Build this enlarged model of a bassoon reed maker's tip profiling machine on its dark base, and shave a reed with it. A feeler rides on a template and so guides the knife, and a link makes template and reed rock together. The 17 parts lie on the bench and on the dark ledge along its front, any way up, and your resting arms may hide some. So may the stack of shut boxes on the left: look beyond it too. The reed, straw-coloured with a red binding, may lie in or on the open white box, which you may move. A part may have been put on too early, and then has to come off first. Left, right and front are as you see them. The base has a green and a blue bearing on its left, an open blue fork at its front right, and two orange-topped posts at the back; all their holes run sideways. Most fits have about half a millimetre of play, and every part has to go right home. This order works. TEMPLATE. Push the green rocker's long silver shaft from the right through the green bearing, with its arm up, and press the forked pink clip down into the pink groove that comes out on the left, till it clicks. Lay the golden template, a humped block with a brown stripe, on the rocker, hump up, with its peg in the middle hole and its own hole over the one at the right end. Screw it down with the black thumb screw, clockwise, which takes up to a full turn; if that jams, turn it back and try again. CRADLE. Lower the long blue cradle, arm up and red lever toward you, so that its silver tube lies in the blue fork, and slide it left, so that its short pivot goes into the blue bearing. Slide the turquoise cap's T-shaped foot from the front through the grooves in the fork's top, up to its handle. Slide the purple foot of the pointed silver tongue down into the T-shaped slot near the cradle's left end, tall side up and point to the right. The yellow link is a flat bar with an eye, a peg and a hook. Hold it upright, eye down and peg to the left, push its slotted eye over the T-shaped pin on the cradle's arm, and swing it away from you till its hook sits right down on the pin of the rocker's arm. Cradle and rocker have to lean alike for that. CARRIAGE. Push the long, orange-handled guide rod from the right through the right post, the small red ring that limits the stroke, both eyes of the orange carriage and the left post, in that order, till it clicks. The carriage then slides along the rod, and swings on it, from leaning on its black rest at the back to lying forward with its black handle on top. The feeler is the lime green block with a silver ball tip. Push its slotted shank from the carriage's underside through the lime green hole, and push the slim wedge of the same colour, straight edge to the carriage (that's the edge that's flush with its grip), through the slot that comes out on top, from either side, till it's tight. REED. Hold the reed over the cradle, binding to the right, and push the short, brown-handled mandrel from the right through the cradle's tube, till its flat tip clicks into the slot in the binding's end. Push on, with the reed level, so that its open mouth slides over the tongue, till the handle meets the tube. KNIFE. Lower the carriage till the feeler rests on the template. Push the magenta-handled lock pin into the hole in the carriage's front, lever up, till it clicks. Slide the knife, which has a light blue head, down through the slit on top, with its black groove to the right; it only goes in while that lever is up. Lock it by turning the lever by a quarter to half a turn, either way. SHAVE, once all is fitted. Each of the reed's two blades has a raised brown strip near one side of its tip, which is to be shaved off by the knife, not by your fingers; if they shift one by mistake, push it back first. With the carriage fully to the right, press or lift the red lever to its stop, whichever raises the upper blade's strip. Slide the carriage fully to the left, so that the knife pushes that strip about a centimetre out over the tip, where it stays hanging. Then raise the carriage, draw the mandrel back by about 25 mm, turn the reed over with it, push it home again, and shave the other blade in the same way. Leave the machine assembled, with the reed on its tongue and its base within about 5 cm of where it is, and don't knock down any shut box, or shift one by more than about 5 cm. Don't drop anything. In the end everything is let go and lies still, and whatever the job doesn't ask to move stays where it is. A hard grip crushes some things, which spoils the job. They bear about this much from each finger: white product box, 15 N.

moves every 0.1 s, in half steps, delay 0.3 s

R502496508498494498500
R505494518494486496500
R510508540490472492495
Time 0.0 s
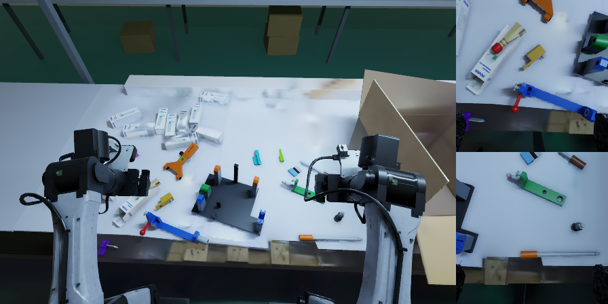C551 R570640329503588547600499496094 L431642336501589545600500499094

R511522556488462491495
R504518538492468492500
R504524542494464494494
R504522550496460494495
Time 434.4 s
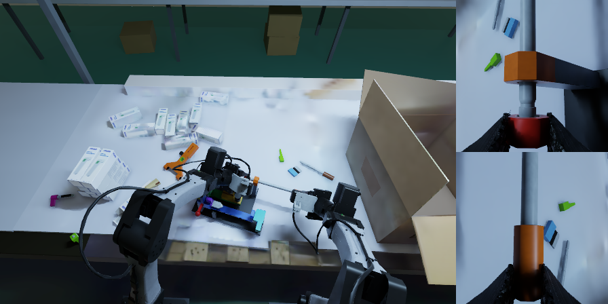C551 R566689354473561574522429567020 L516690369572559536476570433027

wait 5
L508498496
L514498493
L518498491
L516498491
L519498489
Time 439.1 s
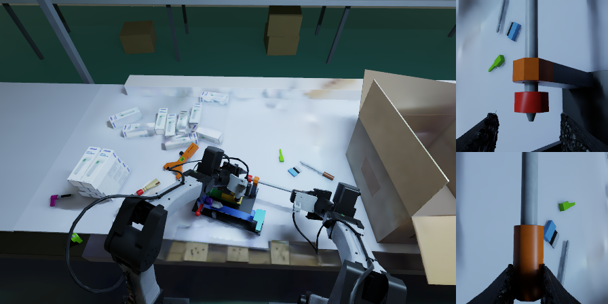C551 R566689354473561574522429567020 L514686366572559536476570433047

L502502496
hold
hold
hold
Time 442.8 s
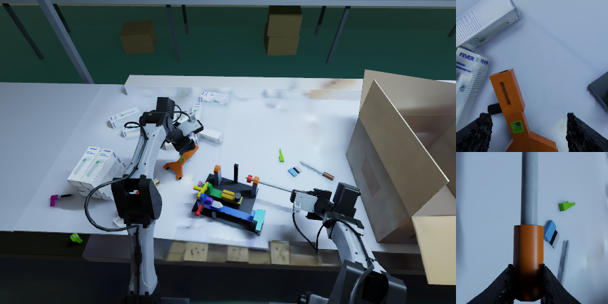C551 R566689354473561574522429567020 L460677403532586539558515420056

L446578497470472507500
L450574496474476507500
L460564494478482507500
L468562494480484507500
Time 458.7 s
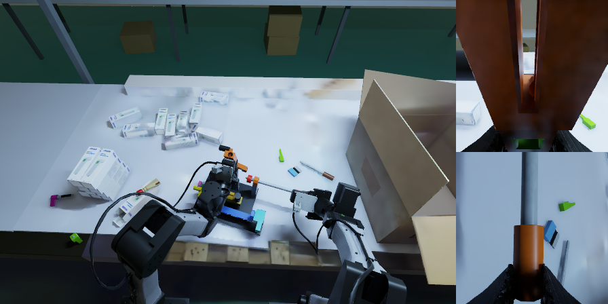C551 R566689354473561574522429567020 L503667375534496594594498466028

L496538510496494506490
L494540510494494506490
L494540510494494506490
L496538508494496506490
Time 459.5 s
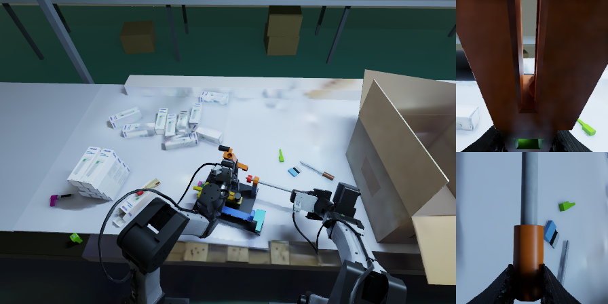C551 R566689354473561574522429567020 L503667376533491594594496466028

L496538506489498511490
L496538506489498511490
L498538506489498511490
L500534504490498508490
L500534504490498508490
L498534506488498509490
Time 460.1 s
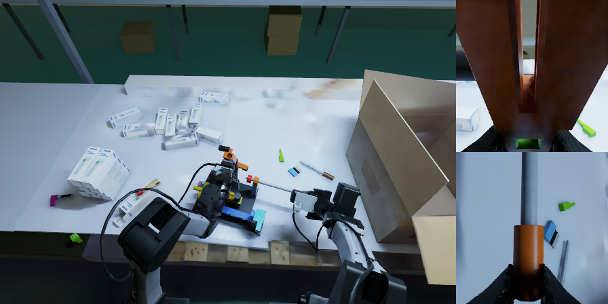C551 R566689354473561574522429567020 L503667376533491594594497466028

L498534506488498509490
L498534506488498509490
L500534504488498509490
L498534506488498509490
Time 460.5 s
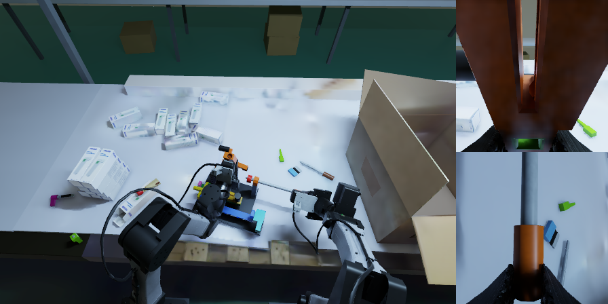C551 R566689354473561574522429567020 L503667375533491594594497467028

L498534506488498509490
L498534506488498507490
L500534506488498509490
L500540506486500509490
L500544506484500509490
L502544506484500509490
L502544506486500509490
L502544506484500509490
L502544506486500509490
L502544506484500509490
L502544506484500509490
L502544506484500509490
L502544506484500509490
L502544506484500509490
L502544506484500509490
L500544506484500509490
L502544506484500509490
L502544506484500509490
L500500500500500500490
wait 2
L498504502
L498496502496500502490
L500486500492500504490
L500484500488500507490
L500482498482500507490
L498482498480500507490
L496482496480500507490
L496482498480500505490
L496482496480500505490
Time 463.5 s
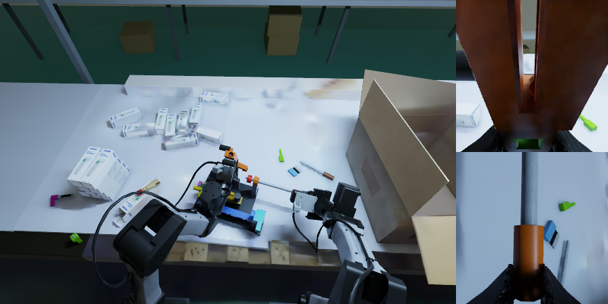C551 R566689354473561574522429567020 L504667376533497594594499467028

L496480496480500505490
L496480494480500505490
L496480492480500505490
L494480492480500505490
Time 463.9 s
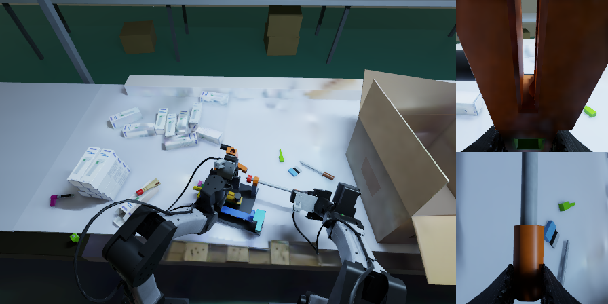C551 R566689354473561574522429567020 L504667376533508594594500467028

L494480490480500505490
L494478490482500505490
L494478490482500503490
L500436498494498494490
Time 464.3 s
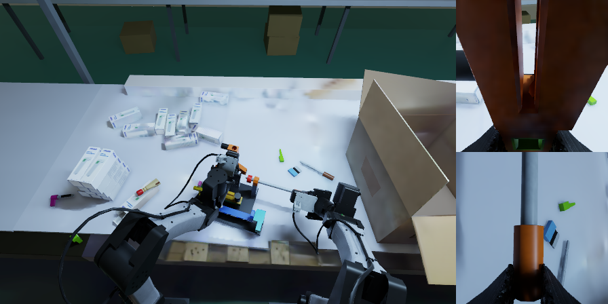C551 R566689354473561574522429567020 L504667376532519593594501467028

L506398510509498484490
L507386514519498479490
L507388514525498477490
L507388516527498475490
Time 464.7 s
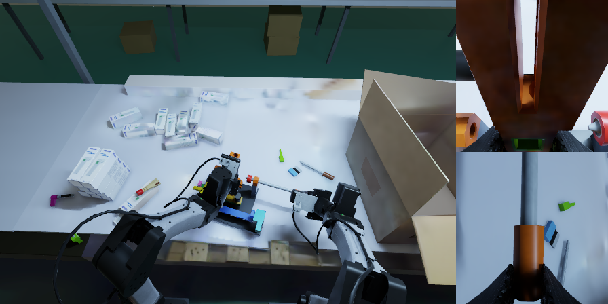C551 R566689354473561574522429567020 L502680373528544585594507465028

L509382520531498472490
L511378519531498472490
L511378519533498472490
L511378521531498472490
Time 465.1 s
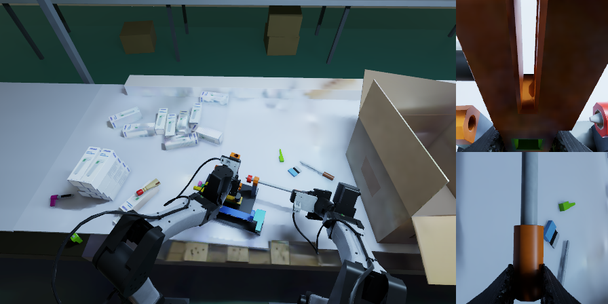C551 R566689354473561574522429567020 L502682372527548583593508465028

L511378521533498472490
L511378521533498472490
L511378519531498472490
L509386520531498474490
L509406518527498479490
L507442514519498485490
L502478510510500494490
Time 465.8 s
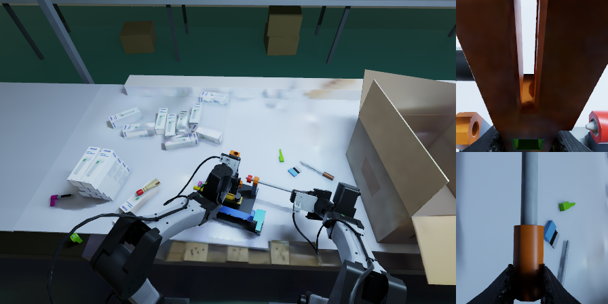C551 R566689354473561574522429567020 L502676373529544585594505466028

L500496504
hold
L502506500
L502510500
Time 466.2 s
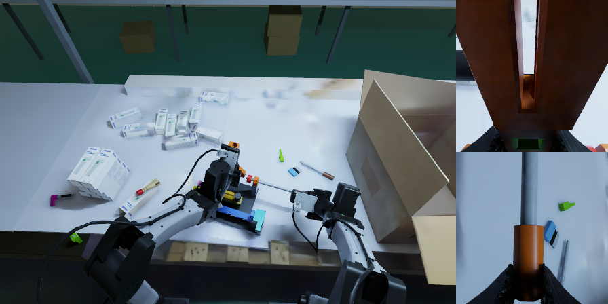C551 R566689354473561574522429567020 L503666375531533589594501467028

L502512498
L500512498
L500512498
L500512498
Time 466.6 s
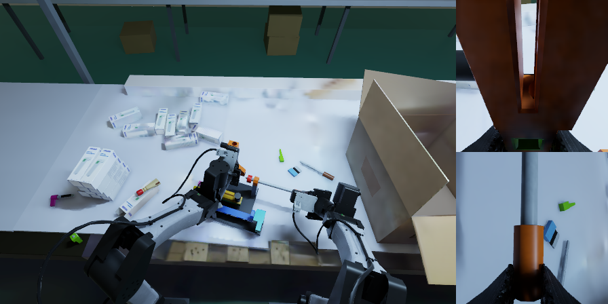C551 R566689354473561574522429567020 L503665375531531590594500467028

L500512498
L500512498
L500516500
L500520500
L500524502496500500490
L500530502
L500536504
L500542504
L500544502
L500542502
L500540502
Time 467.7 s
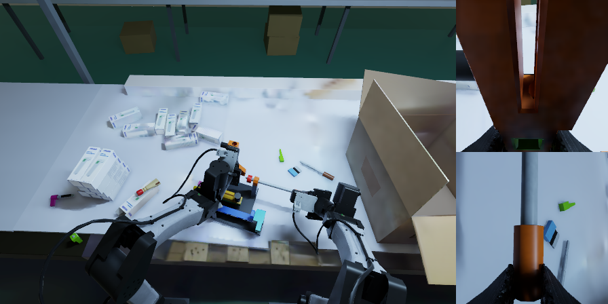C551 R566689354473561574522429567020 L504666376531531590594500467028

L500538502
L500534502
L498532502
L498530500
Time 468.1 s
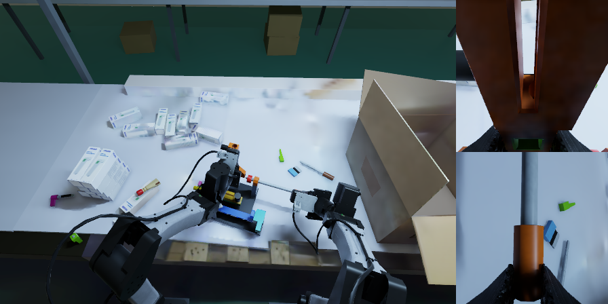C551 R566689354473561574522429567020 L504669376531532590594500467028

L498530500
L500530500
L500528500
L500526498
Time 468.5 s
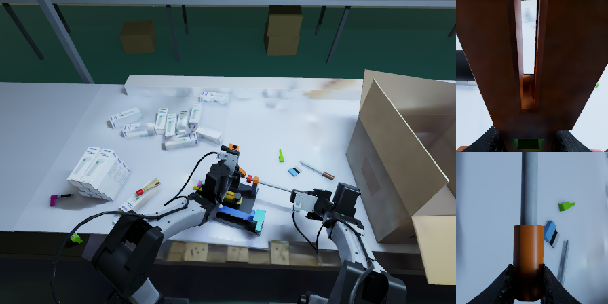C551 R566689354473561574522429567020 L504671376531531590594500467028

L498526498
L498524498
L498526498
L498524498
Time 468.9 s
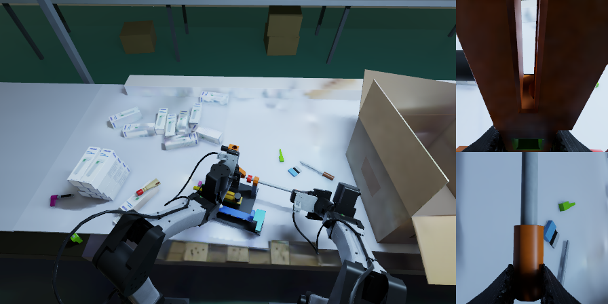C551 R566689354473561574522429567020 L504671377531531590595500467028

L500516500
L500506500
hold
hold
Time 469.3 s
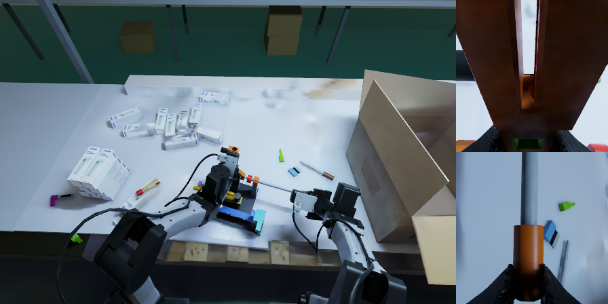C551 R566689354473561574522429567020 L503674376531533589595501467028

hold
L500494500
L500494500502498498490
L500492500
L502490500
L502490500
L502492500
L502492500
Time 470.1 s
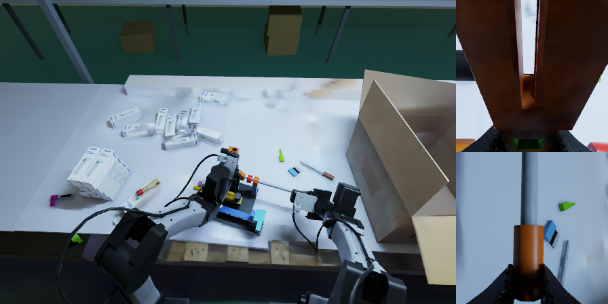C551 R566689354473561574522429567020 L503674376531533589594501467028

L502492500
L502492500
L502492500
L502492500
L502492500
L500492500
L500492500
L500492500
L498492500
L498492502
L498490502
L498488502
L498488502502500498490
L498486502
L500486500
L502486500
L502486500
L500486500
L500486500
L500486500
L500488500
L500490500
L502496498
hold
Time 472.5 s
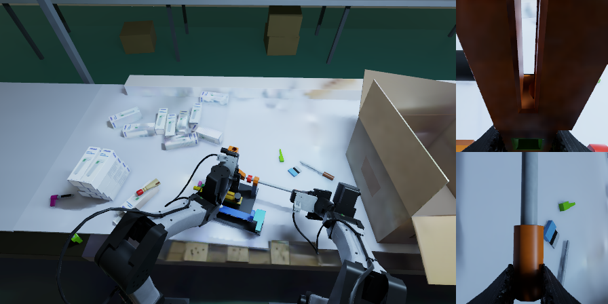C551 R566689354473561574522429567020 L504674377531532589595499468028

L502504498
L500504500
hold
hold
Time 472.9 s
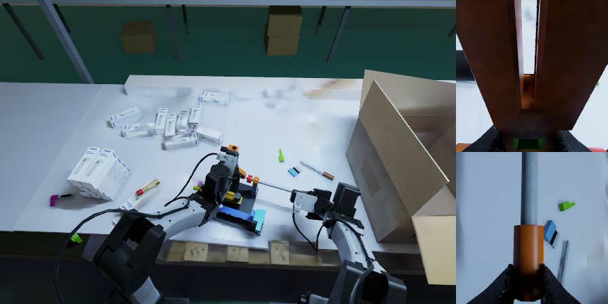C551 R566689354473561574522429567020 L504672377531531590595499468028

hold
L500504500
L500506500
L500508500
L502508500
L502508500
L502508500
L500508500
L500508500
L502508500
L502508500
L500508500
L500508500
L500508500
L502510498
L500512498
L500514498
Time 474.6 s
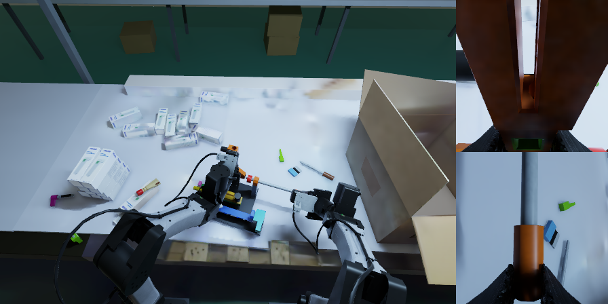C551 R566689354473561574522429567020 L504672377531531590595499468028

L498514498
L500514498
L500514498
L500512500
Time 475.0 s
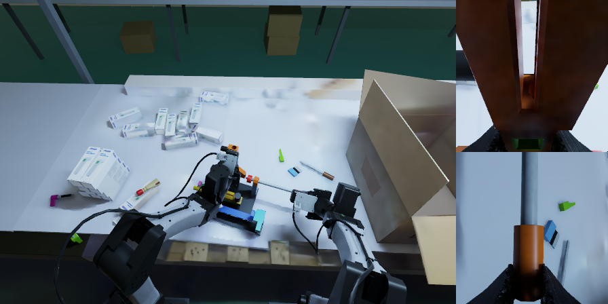C551 R566689354473561574522429567020 L504672377531530590595499468028

L500508500
hold
hold
hold
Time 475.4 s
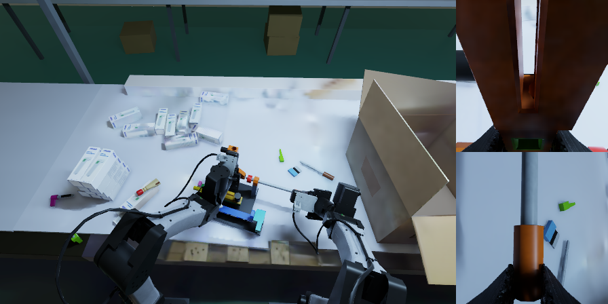C551 R566689354473561574522429567020 L504673377531531590595499468028

L500502500498500502490
L500504498
L500504498
hold
L498504500
L498504500
L498504500
L500504498
L500504498
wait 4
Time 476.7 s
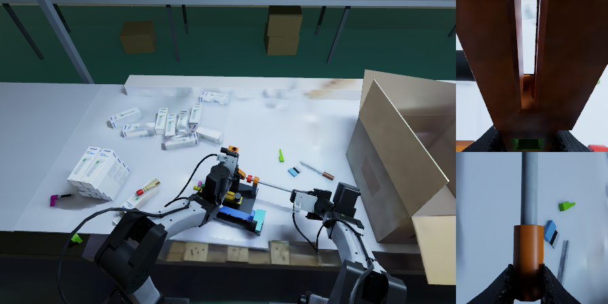C551 R566689354473561574522429567020 L503674376531532590595499468028

hold
hold
R494500502500500502490
R490500502
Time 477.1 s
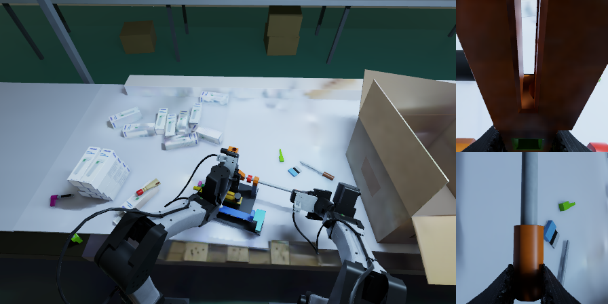C551 R566689354473561574522429567020 L503674376531533589595500468028

R486500505
R480500505
R478500507
R478500507
R476500505
R474500505
R476500505
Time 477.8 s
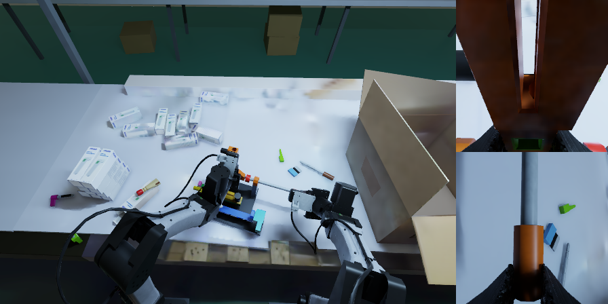C551 R564689354473562574522429567020 L503674376531533589595500468028

R474500505500498502490
R470500507
R466498508502496504490
R466496506502494504490
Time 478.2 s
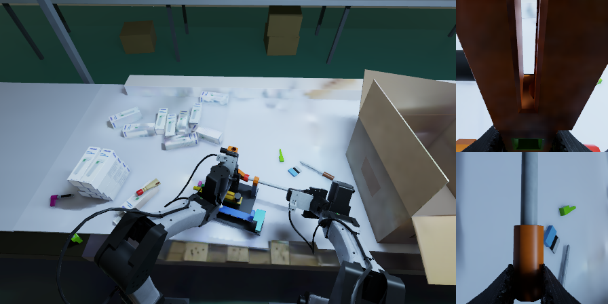C551 R563689355474562574522429567020 L503674377530532590595500468028

R466496506504492506490
R466494506504492506490
R466494506504490506490
R466494506504490506490
